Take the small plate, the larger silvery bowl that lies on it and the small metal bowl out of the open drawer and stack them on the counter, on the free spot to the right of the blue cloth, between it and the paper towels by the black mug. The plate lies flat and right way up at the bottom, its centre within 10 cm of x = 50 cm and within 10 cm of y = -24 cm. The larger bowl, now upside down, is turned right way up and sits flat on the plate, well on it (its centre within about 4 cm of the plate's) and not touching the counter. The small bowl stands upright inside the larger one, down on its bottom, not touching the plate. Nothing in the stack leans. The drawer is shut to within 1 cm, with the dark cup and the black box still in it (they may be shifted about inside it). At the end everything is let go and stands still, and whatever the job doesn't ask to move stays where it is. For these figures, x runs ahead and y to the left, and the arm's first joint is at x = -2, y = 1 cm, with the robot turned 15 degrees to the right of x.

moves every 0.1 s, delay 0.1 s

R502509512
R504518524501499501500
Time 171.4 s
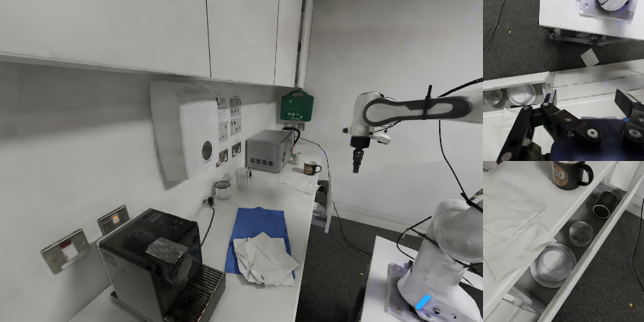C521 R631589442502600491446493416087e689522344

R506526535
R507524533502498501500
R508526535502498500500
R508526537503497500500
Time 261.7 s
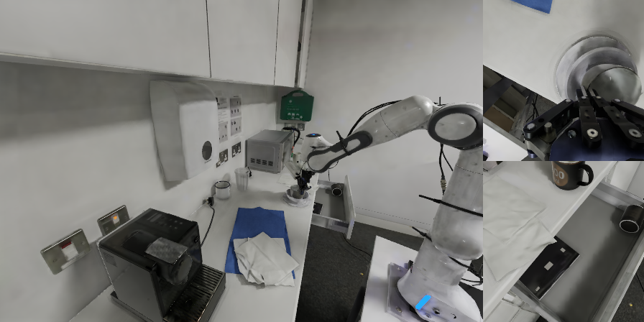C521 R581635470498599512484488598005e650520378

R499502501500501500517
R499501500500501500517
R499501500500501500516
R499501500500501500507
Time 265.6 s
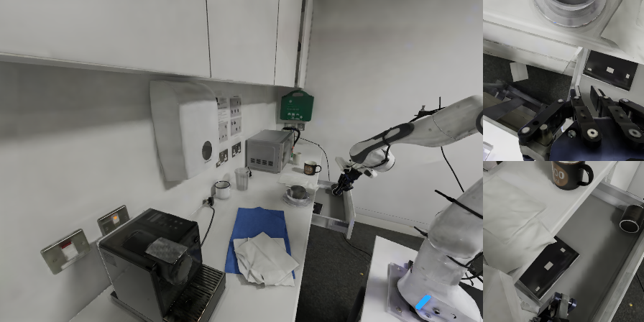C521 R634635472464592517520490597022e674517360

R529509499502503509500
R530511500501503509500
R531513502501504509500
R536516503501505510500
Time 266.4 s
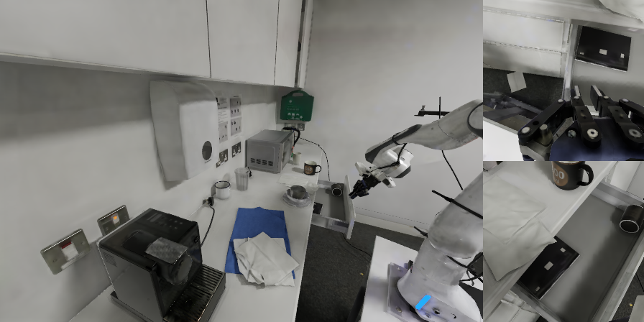C521 R656643473454586522533493594022e677518365

R526509508501503509500
R528510509501503509500
R529511511501503509500
R536514512501504510500
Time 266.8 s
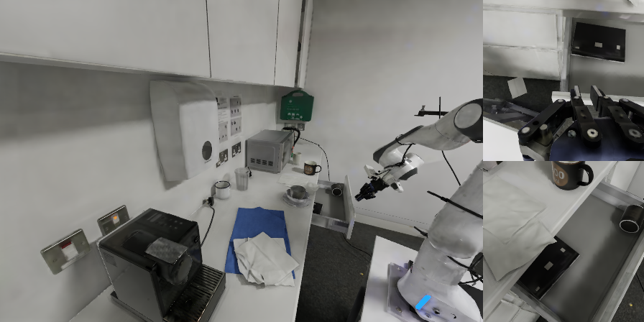C521 R665647473448582525538496592022e675518370

R529511510502503508500
R528518512502502507500
R525525514502502507500
R523527514502502506500
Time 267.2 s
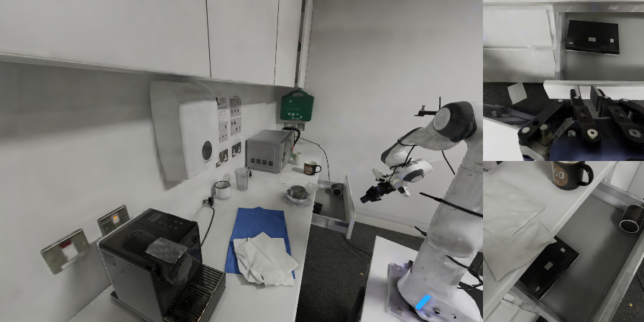C521 R675651475443577527542499591022e671520381

R518537516501501504500
R511540516
R505540517
R502536516
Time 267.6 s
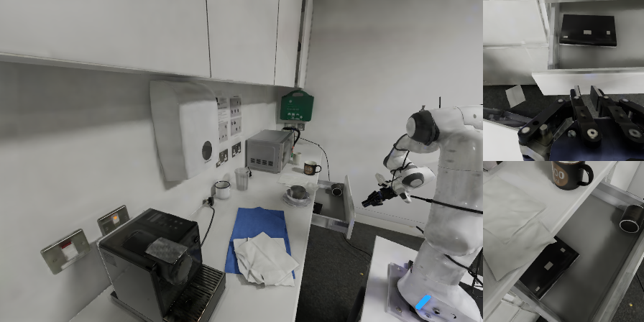C521 R680660477441576528544501590022e665525395

R498530515
R496522514503500502500
R494516513504500502500
R494510512504500503500
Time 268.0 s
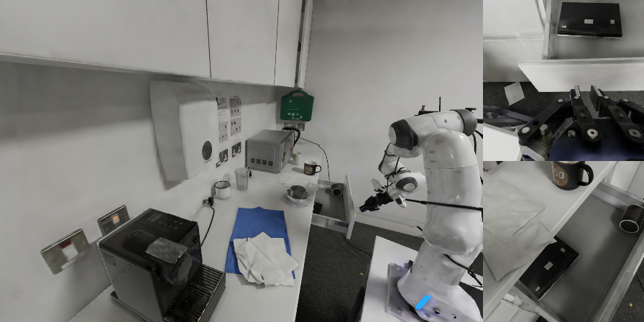C521 R679670479442577526544502590022e660531406

R494507511504500503500
R495506511504501503500
R495506510504501503500
R495506510504501503500
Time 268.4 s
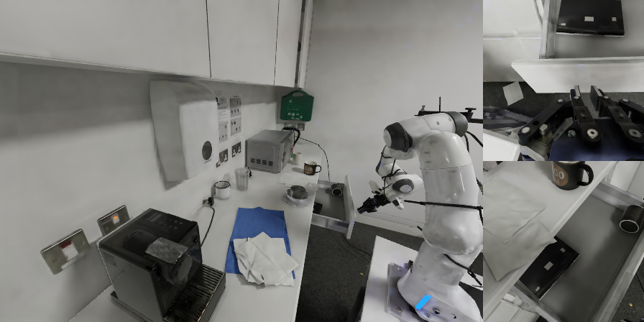C521 R678674480442577526543502590022e658534409

R496504509504500503500
R497502508504500503500
R498500508504500503500
R498498507504501503500
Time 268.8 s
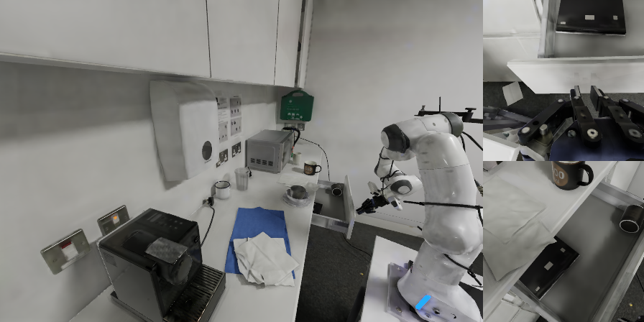C521 R677676481442577526543502590022e658535411

R498497507504501503500
R498497507504501503500
R498497505503501503500
R499498504502500502500
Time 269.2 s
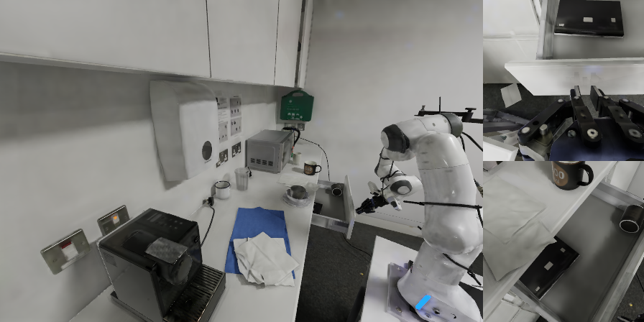C521 R677675482441576528544501590022e658535411

R499499502
hold
hold
hold
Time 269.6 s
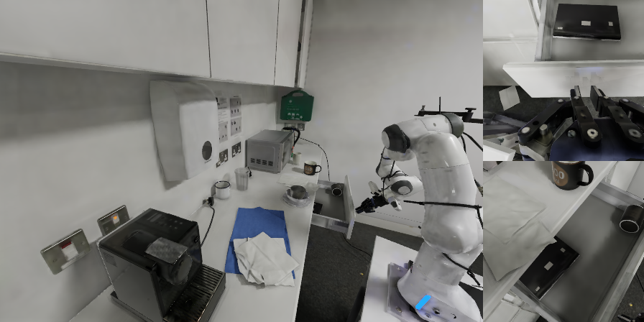C521 R677675483440574529544500590022e659535412

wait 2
R493500503
R485500506
R473501513
R463501517
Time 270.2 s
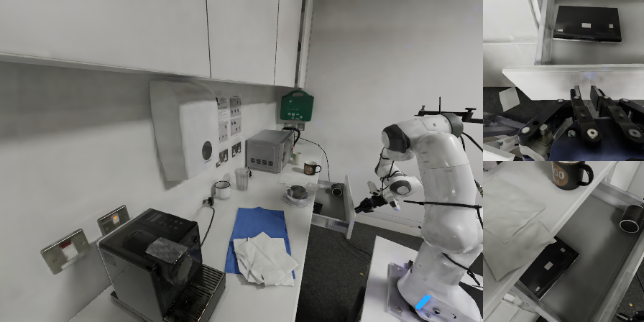C521 R675675484439574529543500590022e659535412

R464501517
R455500520
R449499523
R451499522
